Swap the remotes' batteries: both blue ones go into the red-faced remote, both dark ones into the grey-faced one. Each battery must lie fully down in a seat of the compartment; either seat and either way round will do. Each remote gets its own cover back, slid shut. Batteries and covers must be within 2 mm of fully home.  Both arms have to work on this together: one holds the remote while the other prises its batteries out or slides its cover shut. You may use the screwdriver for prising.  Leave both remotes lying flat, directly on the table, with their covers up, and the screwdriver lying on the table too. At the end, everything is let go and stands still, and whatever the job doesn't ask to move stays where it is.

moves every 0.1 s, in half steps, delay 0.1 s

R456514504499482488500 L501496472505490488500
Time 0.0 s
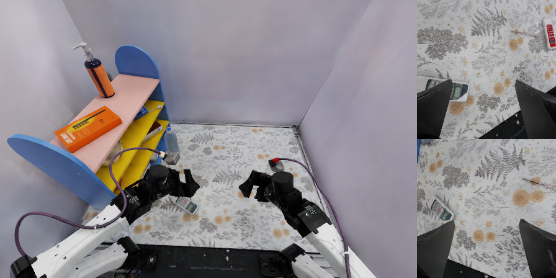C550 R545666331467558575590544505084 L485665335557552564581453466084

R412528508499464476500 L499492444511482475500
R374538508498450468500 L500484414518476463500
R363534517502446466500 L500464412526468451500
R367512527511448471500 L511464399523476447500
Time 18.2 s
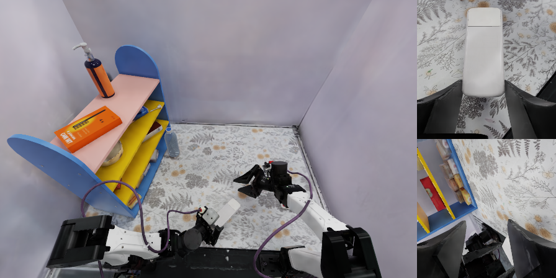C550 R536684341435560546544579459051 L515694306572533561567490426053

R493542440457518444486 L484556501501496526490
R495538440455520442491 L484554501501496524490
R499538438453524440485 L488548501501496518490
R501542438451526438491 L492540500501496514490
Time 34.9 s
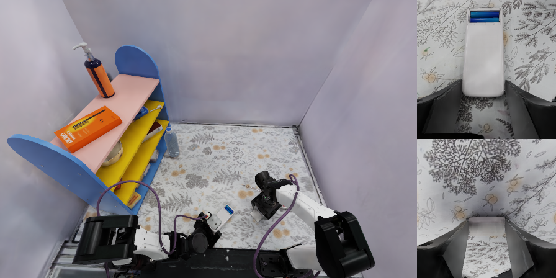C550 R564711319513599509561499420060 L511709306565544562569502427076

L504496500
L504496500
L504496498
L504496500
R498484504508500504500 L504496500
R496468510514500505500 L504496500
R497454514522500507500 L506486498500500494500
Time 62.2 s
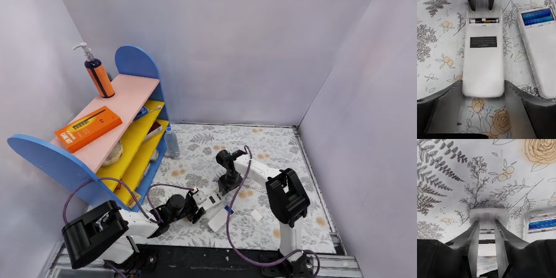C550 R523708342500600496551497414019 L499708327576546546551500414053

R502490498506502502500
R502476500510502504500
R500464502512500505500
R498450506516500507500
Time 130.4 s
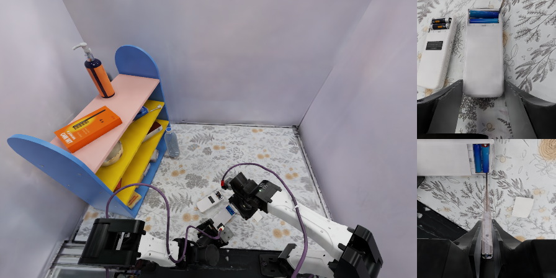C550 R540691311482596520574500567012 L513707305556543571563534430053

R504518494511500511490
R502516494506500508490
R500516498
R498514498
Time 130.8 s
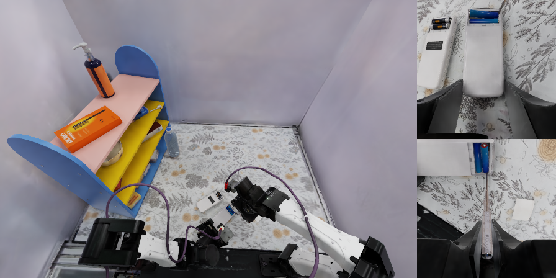C550 R540692310478595524574500567012 L513707305556543571563534430053

R498514498
R498514498
R500514498
R498514498
R498514498
R498514498
R498514498
R498514498
R502506496
R506500494
R506496492
R506494490
R506490490
R508488490
R511484485498500498490
R515482479496500498490
R517470477492500494490
R517458477490500490490
R513446481488500491490
R509448488490500490490
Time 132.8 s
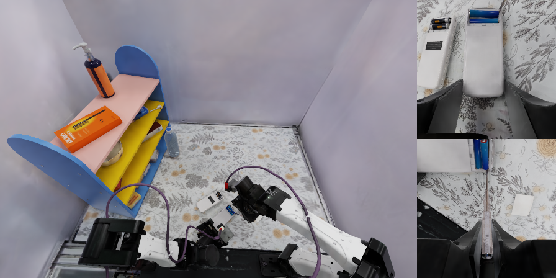C550 R541688309481596521574500567012 L513707305556543571563534430053

R508462492492500494490
R508474490
R498476496494500496490
R484472507494500496490
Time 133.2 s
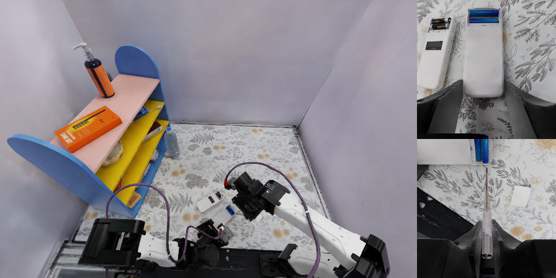C550 R542685309484597517574500567012 L513707305556543571563534430053

R469466518494500496490
R465464522496502496490
R465464520494500496490
R467462518494500496490
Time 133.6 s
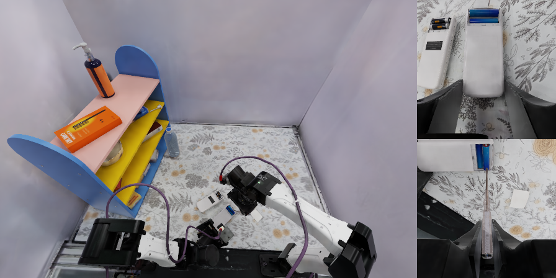C550 R536682313487598514575500566012 L513707305556543571563534430053

R469466516496500496490
R474468509
R480472505
R484474503498500498490
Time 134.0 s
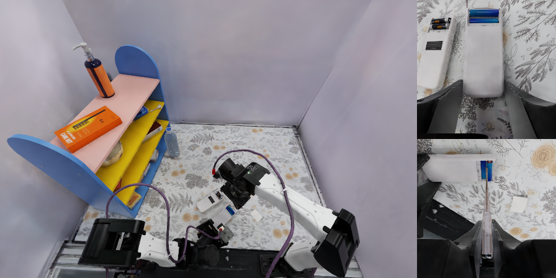C550 R531680317489599512575501566012 L513707305556543571563534430053

R492482500496500496490
R496492496496500496490
R500496492
R502498492496500496490
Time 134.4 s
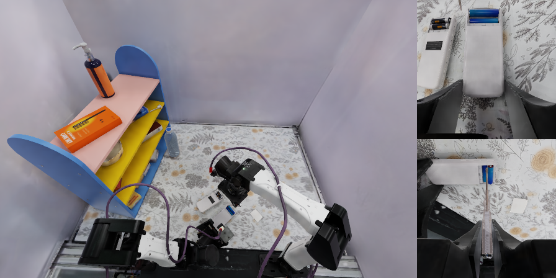C550 R530680318490599510575500566012 L513707305556543571563534430053

R502500492496500496490
R502500492496500496490
R502494492
R502490492
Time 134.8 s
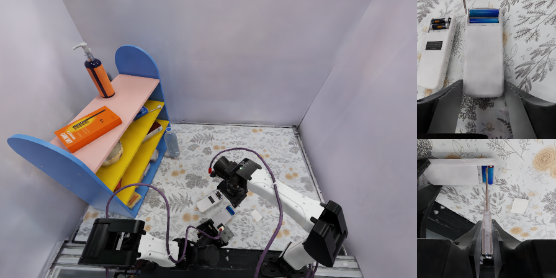C550 R530682318492599508575500566012 L513707305556543571563534430053

R502488492
R502488492
R502488492
R500488494
R500488498
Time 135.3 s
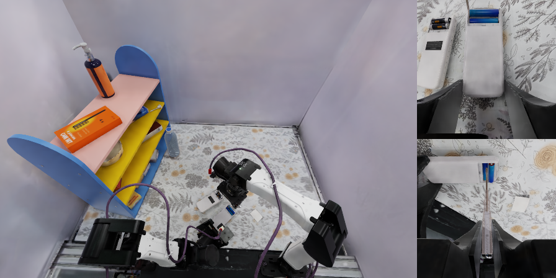C550 R530682318493600507575500566012 L513707305556543571563534430053

R498488502
R498490502
R498494502
R500496500
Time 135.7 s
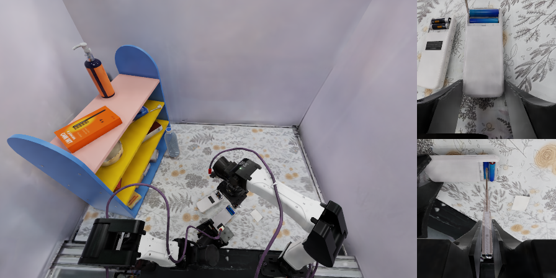C550 R530681317493599508575500566012 L513707305556543571563534430053

hold
hold
hold
hold
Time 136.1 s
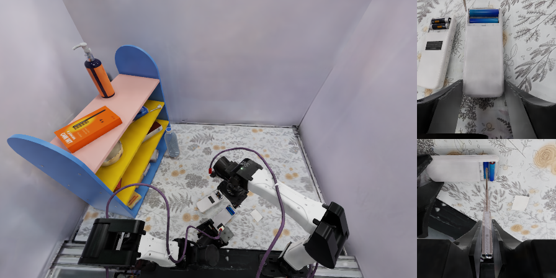C550 R530680317492599508575500566012 L513707305556543571563534430053

hold
R498502500
R496502498
R496502498
R496502498
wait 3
R498506502498500498490
R498510502496500496490
R498514502496500494490
R498518502494500494490
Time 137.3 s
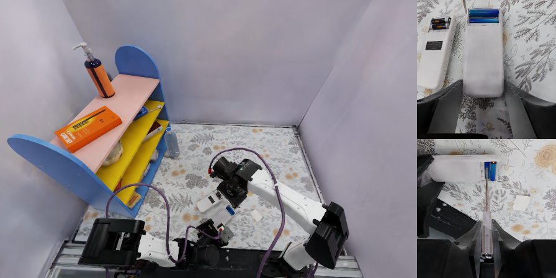C550 R530680317492599508575500566012 L513707305556543571563534430053

R498522500494500492490
R498522500492500492490
R498518500494500494490
R498514500494500494490
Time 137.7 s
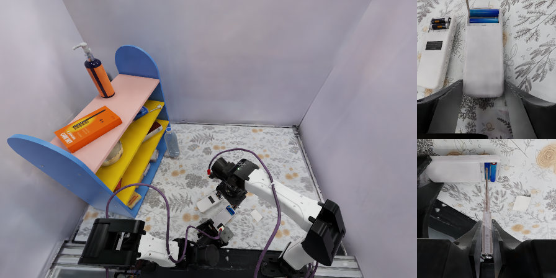C550 R529682317495600506575500566012 L513707305556543571563534430053

R500510500
R500508500
R500508500
R500508500
R500508500
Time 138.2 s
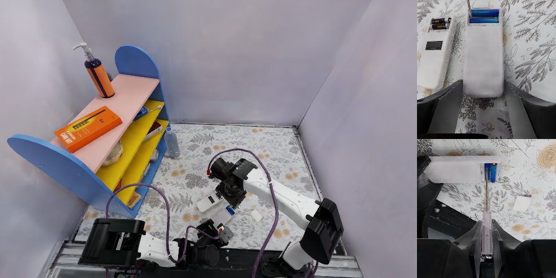C550 R529683317496600505575500566012 L513707305556543571563534430053

R502504498
hold
hold
hold
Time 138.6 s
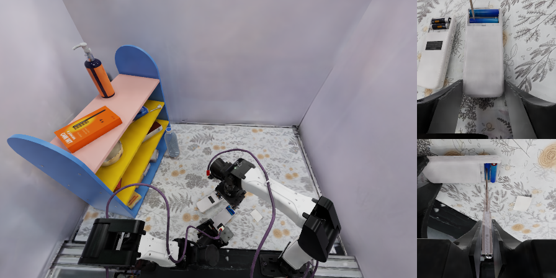C550 R529684317497600504575500566012 L513707305556543571563534430053

hold
hold
R498498500502500502490
R498496502
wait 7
R500496500
R500496500
R500496500
R500496500
hold
hold
hold
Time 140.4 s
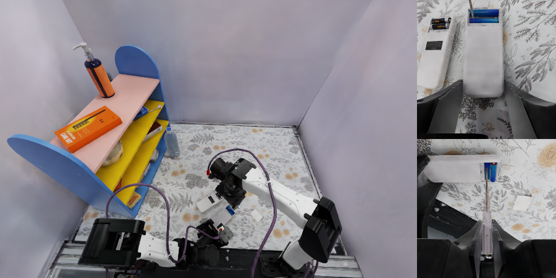C550 R529683317496600505575500566012 L513707305556543571563534430053

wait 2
R498500502502500502490
R496500506
R494502506504500504490
R492502508
R490502510504500504490
R492504510
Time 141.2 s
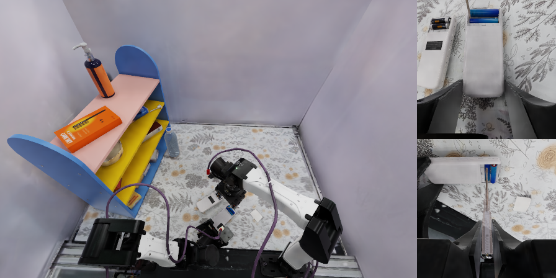C550 R529683318495600506575500566012 L513707305556543571563534430053

R492504510504500504490
R492504510
R492504508
R496504506
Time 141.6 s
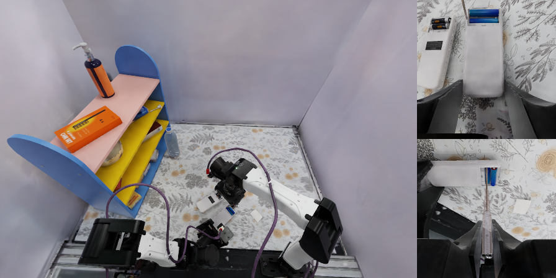C550 R528683318494600507575500566012 L513707305556543571563534430053

R496504506
R498504504
R498504504
R498504504
R500504502
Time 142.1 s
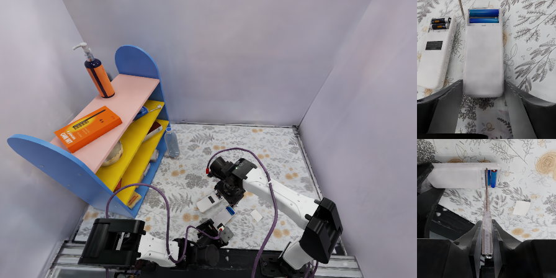C550 R528683319493599508575500566012 L513707305556543571563534430053

hold
R502504500
R502504500
R504504500
R504504498
R502504498
R502504498
R502504498
R502502498
R502502498
R502504498
R502502498
hold
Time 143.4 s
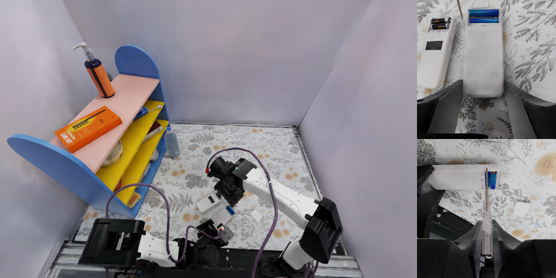C550 R527683319493599508575500566012 L513707305556543571563534430053

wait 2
R504500498
R508500494496500498490
R510500492
R510500490496498496490
R511500485494498494490
R511500485494498494490
R513502487492500494490
R513504487492500492490
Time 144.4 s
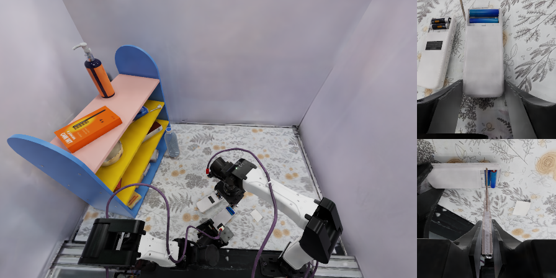C550 R528683319494600507575500566012 L513707305556543571563534430053

R511504485492498492490
R511504485492498492490
R511504487492498494490
R511504489494500494490
R510504490494500494490
R509504488494498494490
R510504490494500494490
R510504490494500494490
R510504490494500494490
R510500490496498496490
R510494490
R508490492498500500490
R508486492500500500490
R506486492
R506488492
R508488494
R508488494
R506488494
R506488494
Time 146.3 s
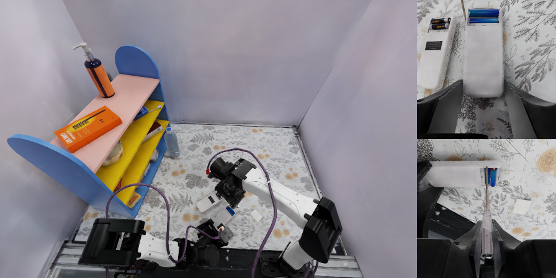C550 R529683318495600506575500566012 L513707305556543571563534430053

R502488498
R487490513508500510490
R479492519511500513490
R479494521511500511490
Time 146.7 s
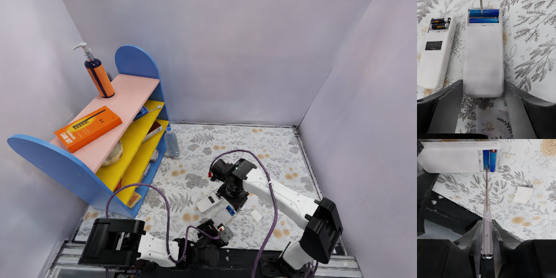C550 R532682315499600502575499566012 L513707305556543571563534430053

R479498519510498510490
R483500517506498508490
R487500513504498506490
R492500508
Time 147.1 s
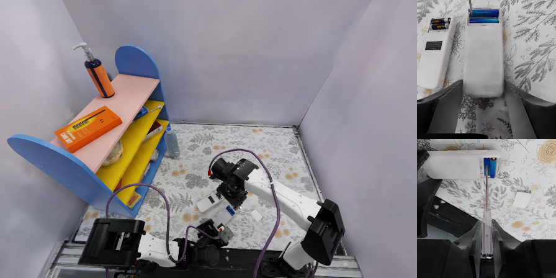C550 R530682317496600505575500566012 L513707305556543571563534430053

R496500502
hold
hold
hold
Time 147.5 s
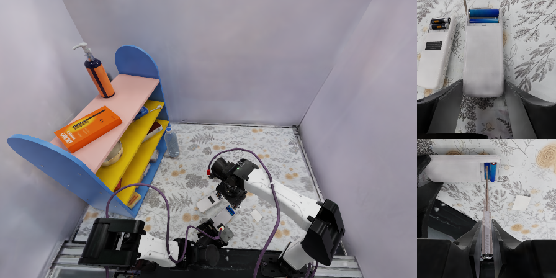C550 R530682317495600506575500567012 L513707305556543571563534430053

hold
R500504500
R500506500498502498490
R500510500496502496490
R500514500496500496490
R500514500496500496490
R500512500496500496490
R500510498
R500510500
R500510498
R500510500
R500508498
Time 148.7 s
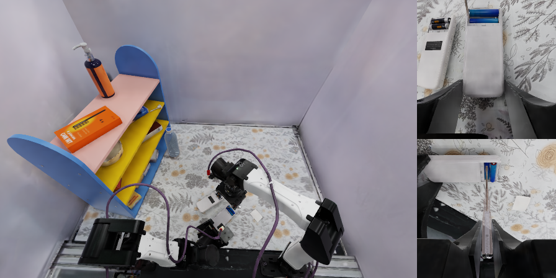C550 R530683317496600505575500567012 L513707305556543571563534430053

R500506500
hold
hold
hold
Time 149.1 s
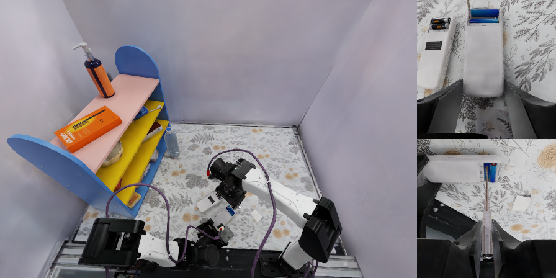C550 R530684317497600504575500567012 L513707305556543571563534430053

hold
R500502500
R498502502
R494502504
R494502506502502502490
R492500508
R492498508504502504490
R492498506504500504490
